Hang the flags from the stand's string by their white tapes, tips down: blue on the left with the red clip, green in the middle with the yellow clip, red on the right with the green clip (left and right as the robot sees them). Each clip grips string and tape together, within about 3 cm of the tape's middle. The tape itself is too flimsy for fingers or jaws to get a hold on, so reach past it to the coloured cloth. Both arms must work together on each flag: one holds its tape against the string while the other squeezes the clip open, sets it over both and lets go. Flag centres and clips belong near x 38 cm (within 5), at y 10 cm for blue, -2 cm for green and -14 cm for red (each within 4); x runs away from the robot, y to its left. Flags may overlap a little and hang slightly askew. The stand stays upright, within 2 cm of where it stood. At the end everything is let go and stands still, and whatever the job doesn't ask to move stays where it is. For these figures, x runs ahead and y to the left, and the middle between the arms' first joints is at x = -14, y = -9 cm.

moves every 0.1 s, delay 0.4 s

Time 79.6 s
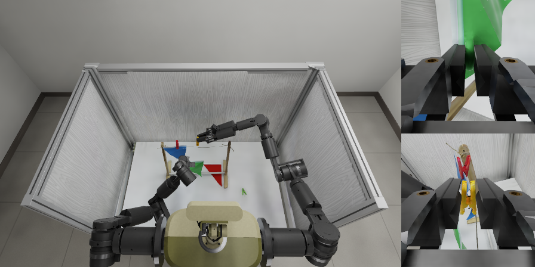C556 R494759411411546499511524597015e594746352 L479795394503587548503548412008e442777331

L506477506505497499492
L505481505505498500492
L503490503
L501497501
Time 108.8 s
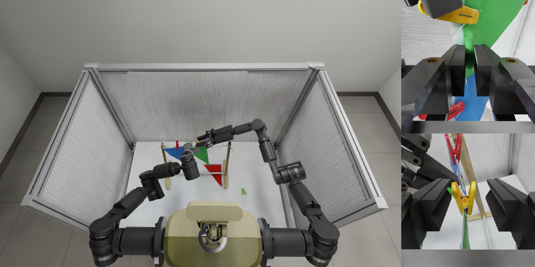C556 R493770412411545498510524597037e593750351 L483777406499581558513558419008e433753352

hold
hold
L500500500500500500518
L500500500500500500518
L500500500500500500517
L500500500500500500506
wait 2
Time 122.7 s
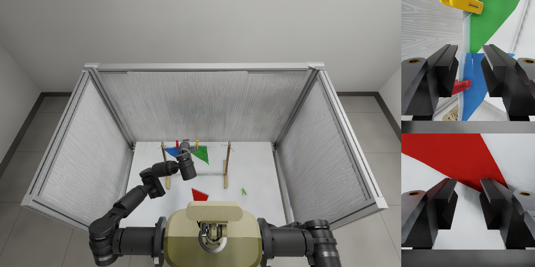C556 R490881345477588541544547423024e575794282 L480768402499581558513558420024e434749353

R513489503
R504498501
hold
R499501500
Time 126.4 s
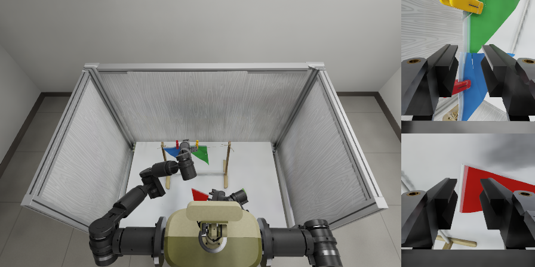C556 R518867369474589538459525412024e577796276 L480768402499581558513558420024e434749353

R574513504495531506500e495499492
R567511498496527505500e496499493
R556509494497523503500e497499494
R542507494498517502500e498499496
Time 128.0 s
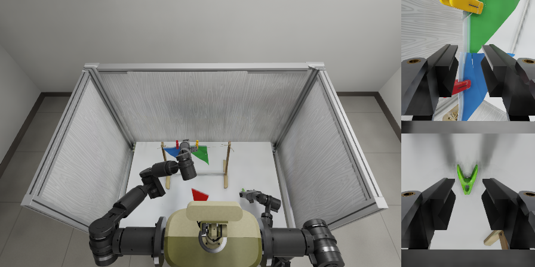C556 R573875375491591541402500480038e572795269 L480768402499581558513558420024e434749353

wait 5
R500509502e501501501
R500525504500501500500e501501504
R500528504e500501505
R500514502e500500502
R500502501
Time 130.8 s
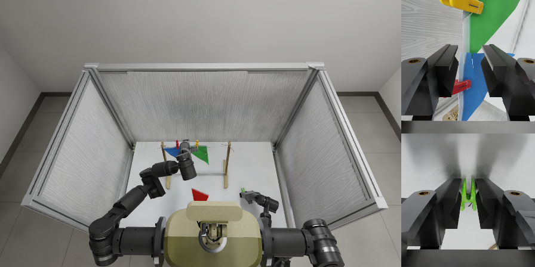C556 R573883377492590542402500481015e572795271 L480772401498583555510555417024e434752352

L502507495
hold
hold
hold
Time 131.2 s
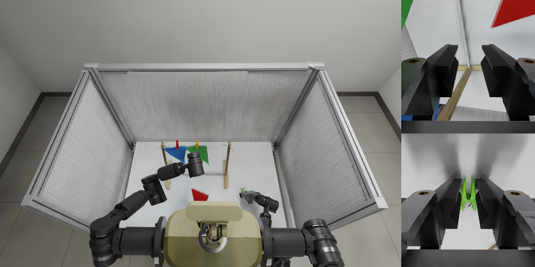C556 R573883377492590542402500481015e572795271 L486806386494597524485523404024e435759349

L501505500e500502499
L505519501498502500500e500506497
L510537502494504500500e501510494
L512553503492506499500e501514491
L511565501491507498500e500518488
L507575498491508499500e500520486
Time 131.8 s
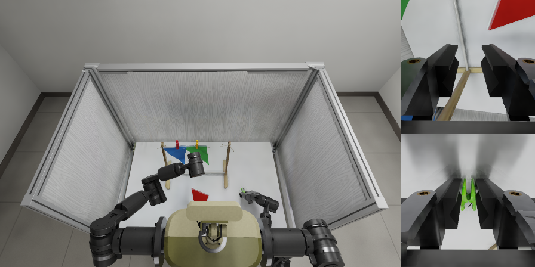C556 R573883377492590542402500481015e572795271 L488808386495597523484522404024e435761347

L503580495492508499500e500520485
L498580491493508499500e500519485
L493575488493508499500e500517486
L491564486495507500500e500514488
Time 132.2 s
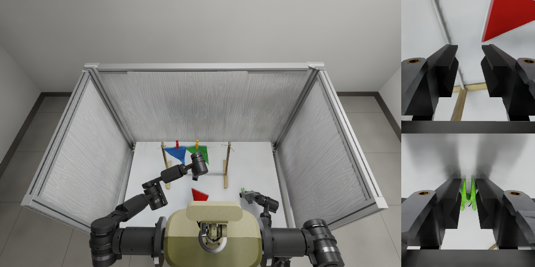C556 R573883377492591542402500481015e572795271 L492835387498599511473510404024e435767343

L492549487496505500500e500511490
L494529491498503500500e500506494
L498511496e499503497
L500502500
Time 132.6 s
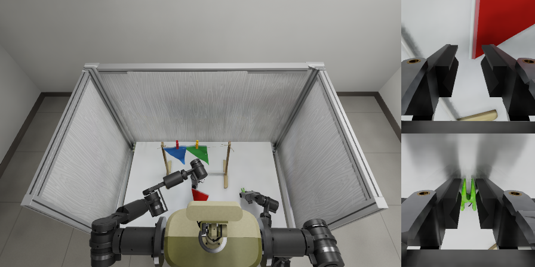C556 R573883377492591542402500481015e572795271 L489866383500600502462501407024e435774338

hold
hold
hold
L500506501e502499500
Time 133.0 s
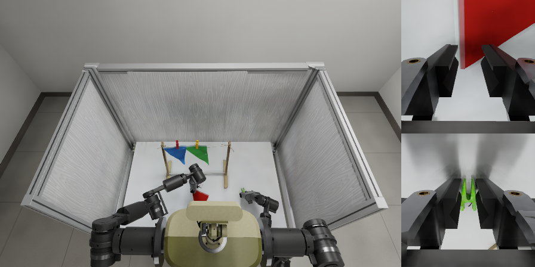C556 R573883377492591542402500481015e572795271 L488874380500600500459500409024e435776336

L500518503e507496501
L498527504e510495501
L498521503e509496500
L500509501e504498500
hold
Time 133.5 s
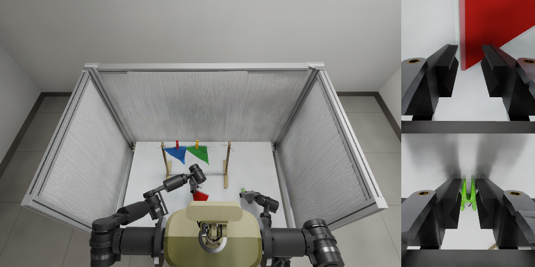C556 R573883377492591542402500481015e572795271 L488877381500600500460500409024e436775336

hold
hold
hold
L500501500
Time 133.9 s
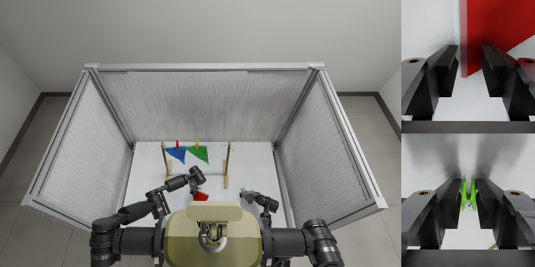C556 R573883377492591542402500481015e572795271 L488883382500600500459500409024e438774336

L500502499
L500502499
L500502500
L501503500
L501503499
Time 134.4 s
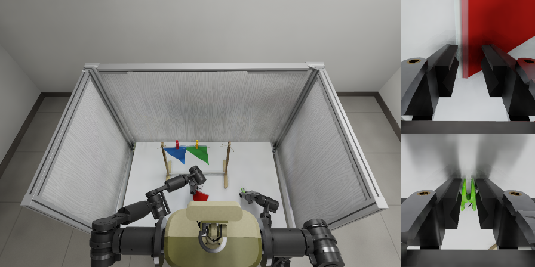C556 R573883377492591542402500481015e572795271 L488883382500600500459500409024e439774336

L500502499e504503495
L500502500e505502495
L501502499
L500502499
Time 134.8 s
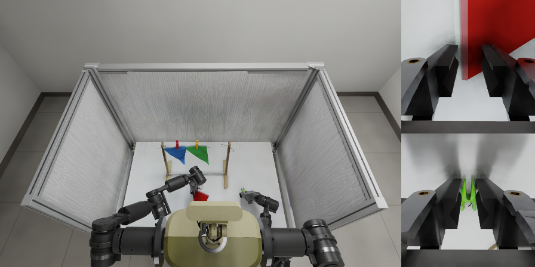C556 R573883377492591542402500481015e572795271 L488884382500600500459500409024e439774336

L500502500
L500503500
L500503500
L500502500
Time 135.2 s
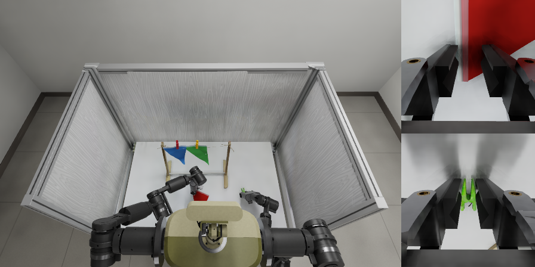C556 R573883377492591542402500481015e572795271 L488884381500600500459500409024e440774335

L500500500
hold
hold
hold
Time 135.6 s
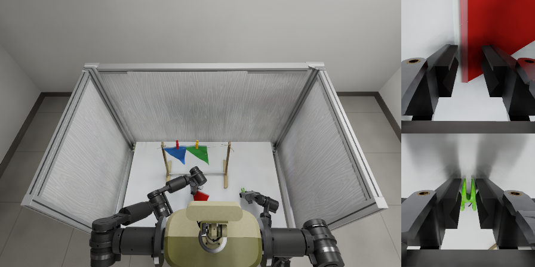C556 R573883377492591542402500481015e572795271 L488885382500600500459500409025e441774335

L499500500500500500475
L500500500500500500475
L500500500500500500485
L500500500500500500493
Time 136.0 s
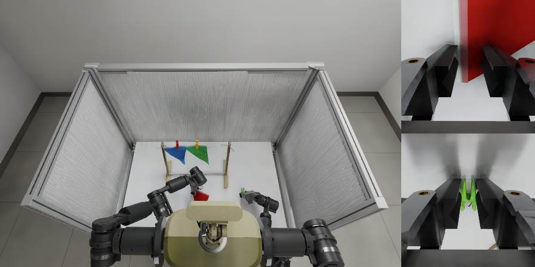C556 R573883377492591542402500481015e572795271 L488885382500600500459500409025e441774335

L500500500500500500492
L499501500500500500492
hold
hold
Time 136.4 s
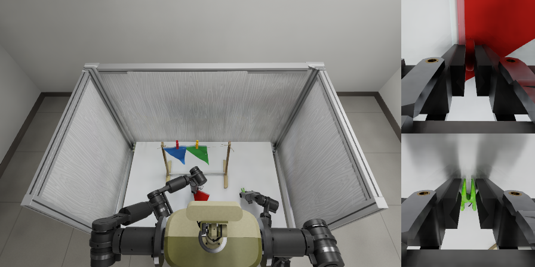C556 R573883377492591542402500481015e572795271 L489885382500600501459501409008e441774335

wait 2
R500498502501499500500e500500500
R498495507502497499500e501501503
R495490514503494499500e503502508
R491484522504490499500e506503512
R489477528505487499500e508504517
R488471533507484499500e509504520
R485466537509482499500e510503522
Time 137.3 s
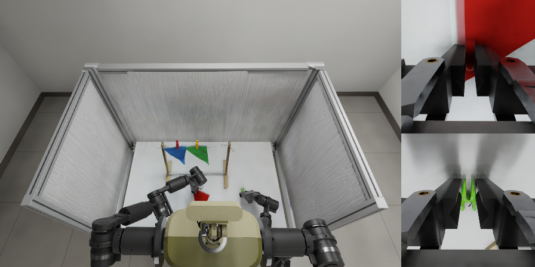C556 R572881379490590543403501476015e573796272 L489885382500600501459501409008e441774335

R483461540511480498500e512503525
R483455541512478496500e513502528
R482450540513476495500e514501531
R480445539515474495500e515499533
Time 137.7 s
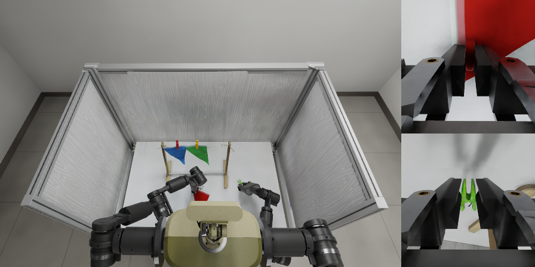C556 R567870392481585549411507454015e577797280 L489885382500600501459501409008e441774335

R479441537516473494500e516497534
R480438534517473493500e516495535
R480436530519472492500e517493535
R481434525520472491500e517492534
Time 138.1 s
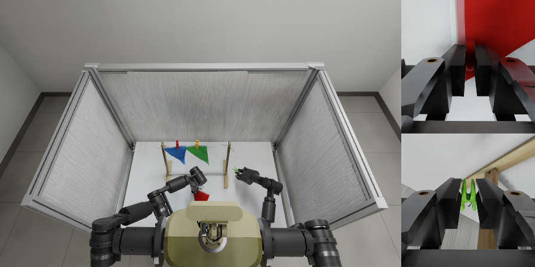C556 R559849409468577555435524428015e582797292 L489885382500600501459501409008e441774335

R482434520521473490500e517489534
R483435516521474489500e517487533
R485436511521474489500e517485533
R487438506522475489500e516484531
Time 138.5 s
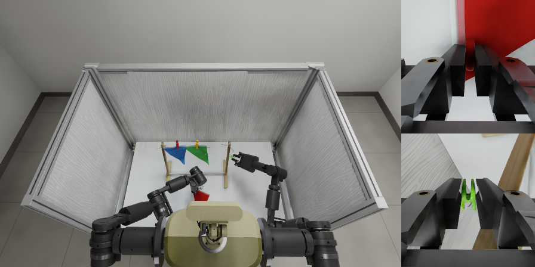C556 R550822421453566558473552419015e589795307 L489885382500600501459501409008e441774335

R489443502521477489500e515484528
R490448499520478490500e514483526
R492452497519480490500e513483524
R494457495517483491500e512484521
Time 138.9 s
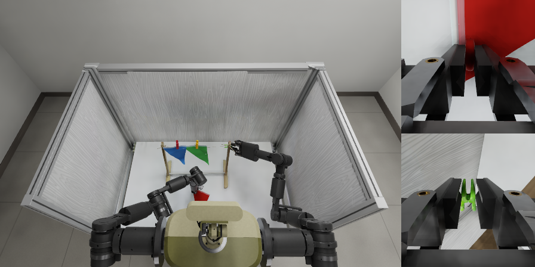C556 R543796426441557557514577438015e596789320 L489885382500600501459501409008e441774335

R495463494515485492500e511485518
R496469494513487493500e509487515
R497476494511490494500e507489511
R498483496508493496500e505493508
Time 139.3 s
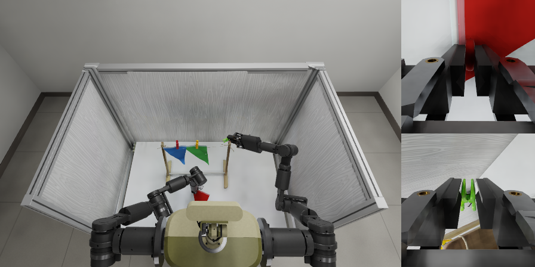C556 R540776424432551553541586470015e602782329 L489885382500600501459501409008e441774335

R499491497504496498500e503496505
R500497499e502498502
hold
hold
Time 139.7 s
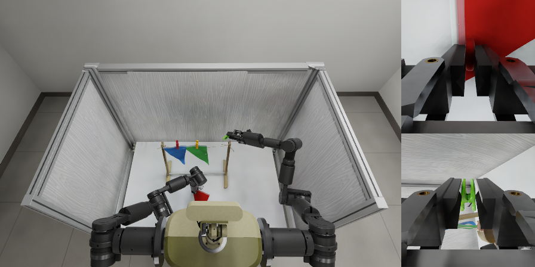C556 R538766422429549550552585491015e605778334 L489885382500600501459501409008e441774335

hold
hold
R499500500501499499500e501499501
R497500500502497498500e501497503
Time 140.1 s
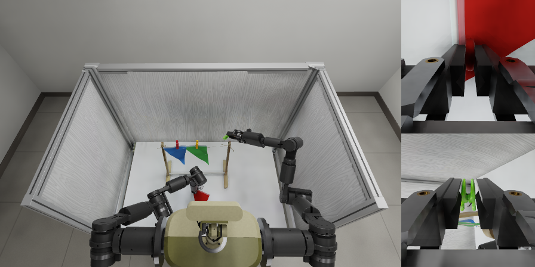C556 R538765422428549550553585492015e606777335 L489885382500600501459501409008e441774335

R494500499503494497500e500495505
R491499498504491496500e499492507
R488499497506488495500e500490509
R486499497508486494500e500488510
R485499496509484494500e500486511
R484498495509483493500e500484513
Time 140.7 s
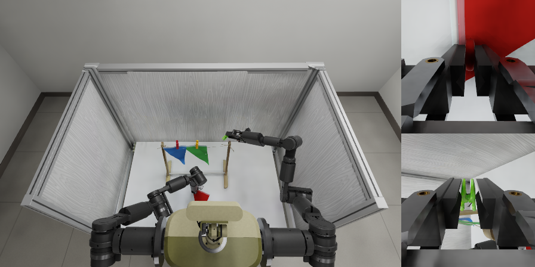C556 R536765421427550546557582501015e606775337 L489885382500600501459501409008e441774335

R484497494510482493500e500481513
R485497493512480494500e500481513
R486497493512480494500e500480513
R487497493512480494500e500478513
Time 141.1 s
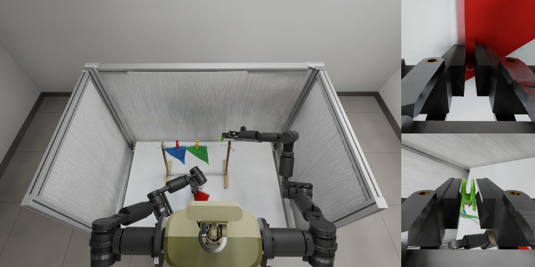C556 R530765420422552535561575525015e606770341 L489885382500600501459501409008e441774335

R488496492513479495500e500477513
R490495492513479496500e500477512
R492495493513480497500e500477511
R494494493513482498500e500478510
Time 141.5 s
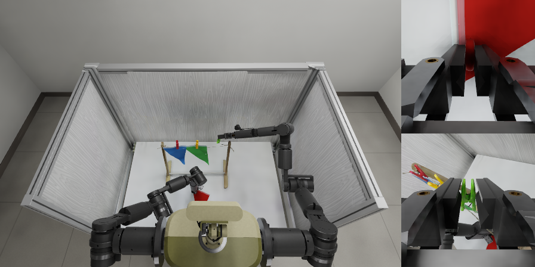C556 R524764417419555521556561556015e606761347 L489885382500600501459501409008e441774335

R495495493512483498500e500479509
R497495494511484498500e500478508
R499494496511485499500e500479507
R499494496510486500500e500481506
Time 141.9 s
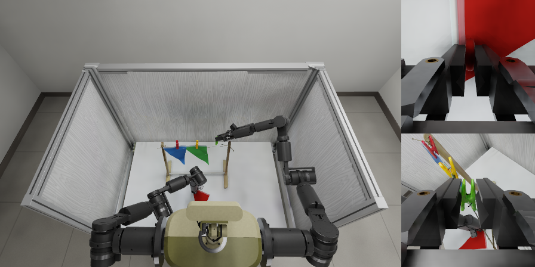C556 R520762413418556507538545581015e606752351 L489885382500600501459501409008e441774335

R500495496508489500500e501483505
R501495497507491500500e501487504
R501496499506492500500e500489503
R500497499504495501500e500492502
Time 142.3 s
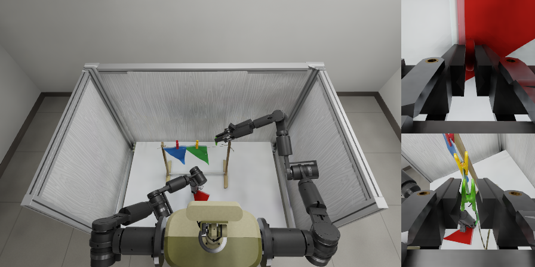C556 R520760411418557497518529594015e606744354 L489885382500600501459501409008e441774335

R500498499502497501500e501497501
Re500498500
hold
hold
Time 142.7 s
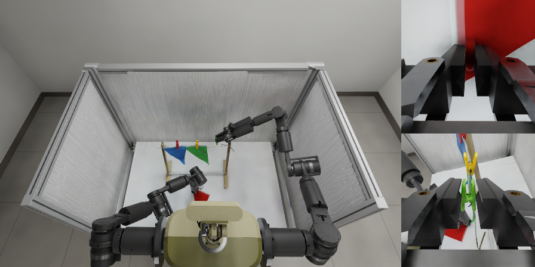C556 R520758410418557493507521597015e606739356 L489885382500600501459501409008e441774335

hold
hold
L499498499505500500492
L499496499510500500492
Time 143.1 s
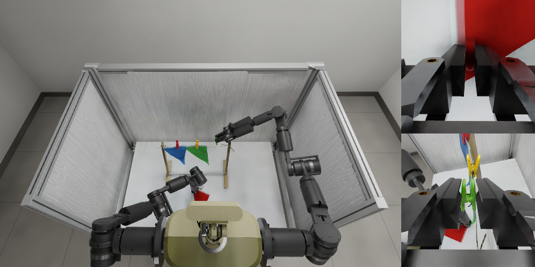C556 R520758410418557492505521598015e606738356 L489885382500600501459501409008e439776333

L497497496512501501492
L498496497513501501492
L498496496513501501492e489528465
L499495496514500500492e493527460
L499495496514500500492
L499496496514501501492
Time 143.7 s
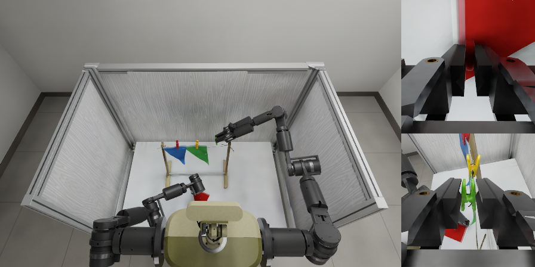C556 R520758410418557492505521598015e606738356 L488883382500598518460516410008e432786325

L499495496514500500492e496517463
L499495495514500500492e498516458
L499496494513500500492
L500495495514501500492
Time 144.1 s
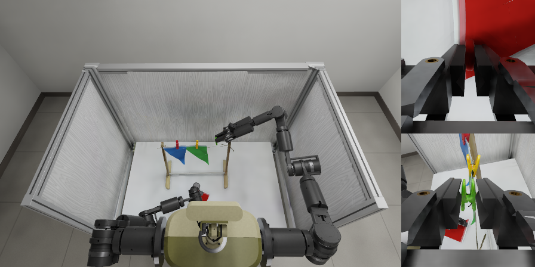C556 R520758410418557492505521598015e606738356 L488881381500593538459534415008e428795312

L499495495513500501492e499508467
L500495495512500501492e504507465
L503484499503500499492
L504474503495501498492
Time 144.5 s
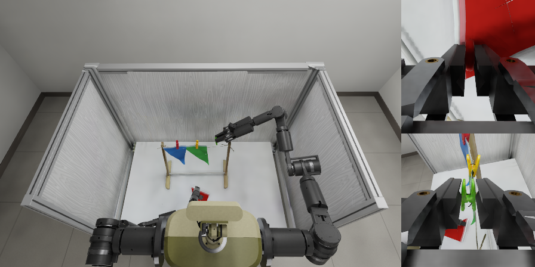C556 R520758410418557492505521598015e606738356 L488878379500583556460552424008e426800299

L507465508492499497492e516497500
L507464507491499497492e522494504
L509462507491498496492
L508463508491498497492
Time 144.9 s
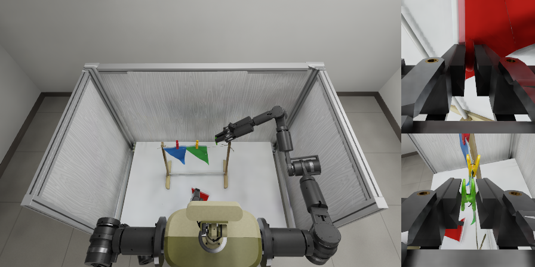C556 R520758410418557492505521598015e606738356 L489872379502579561460556428008e427801292

L510463508492498497492
L509463508493498497492
L509463508493498498492e512484536
L510463508493498498492e504481546
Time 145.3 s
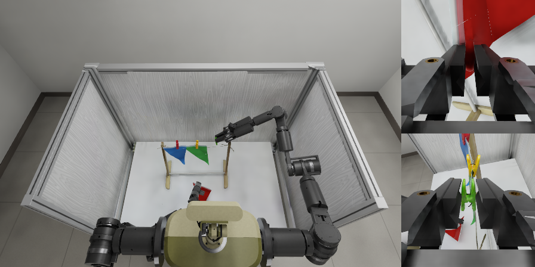C556 R520758410418557492505521598015e606738356 L492857382504587550463547420008e435798297

L509463510495498498492
L509464509496497498492
L509464509496496498492e499473544
L509464510497496498492e498469543
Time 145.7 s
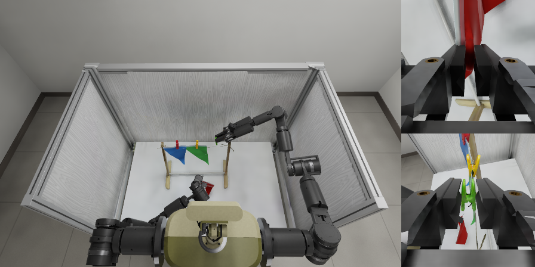C556 R520758410418557492505521598015e606738356 L496842385505592540467539414008e442791309

L508465511498495499492
L508466510499494499492
L509465510500494498492
L508466510500494498492
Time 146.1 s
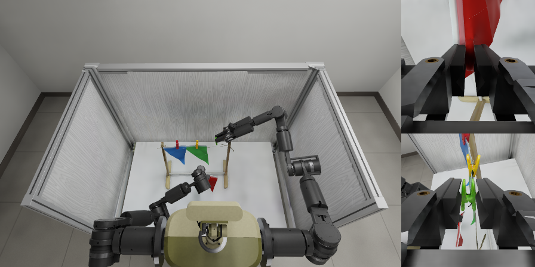C556 R520758410418557492505521598015e606738356 L500827388506594535474535410008e443780326

L508466510501494498492
L508466510502493497492
L507467509503492497492
L507467509504493497492
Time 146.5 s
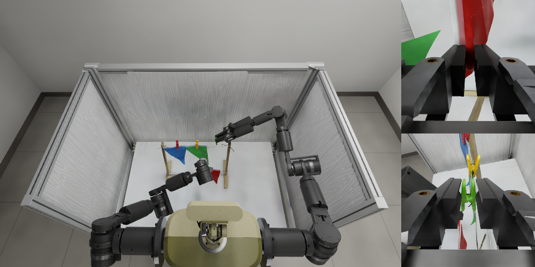C556 R520758410418557492505521598015e606738356 L504813392505594534484534408008e443767339

L506467509504493497492
L506467507505492497492
L505467506505492496492
L505467506505493496492
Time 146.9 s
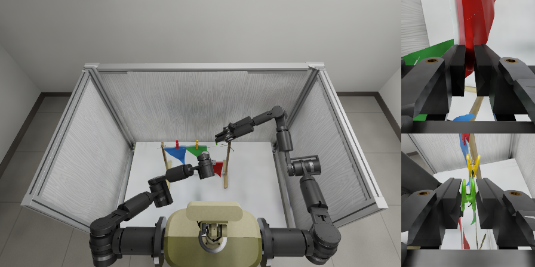C556 R520758410418557492505521598015e606738356 L507799396506592538496538408008e444754347

L504471505505495496492
L503475504505497497492
L502481502504498498492
L502484502504499499492
